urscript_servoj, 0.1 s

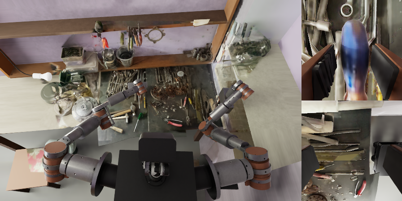R joints -52 97 137 -113 -39 131 38, 461 -447 184, 1 1 -100, -100 0 -1, 72. L joints -141 -97 144 -45 -13 72 -64, 690 142 69, 44 5 -90, 11 -99 -1, 38. Camera -149 17 1300, 51 1 -86, 3 -100 0
servoj([-0.9141, 1.6978, 2.3834, -1.9772, -0.6783, 2.2832, 0.6609]) # right
rq_move(0) # right
servoj([-2.4536, -1.6957, 2.5123, -0.7823, -0.2191, 1.2524, -1.1167]) # left
rq_move(122) # left

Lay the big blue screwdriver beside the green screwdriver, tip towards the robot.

servoj([-0.9160, 1.6945, 2.3859, -1.9767, -0.6783, 2.2832, 0.6588]) # right
servoj([-2.4638, -1.6863, 2.5065, -0.8184, -0.2302, 1.2865, -1.1121]) # left
rq_move(255) # left
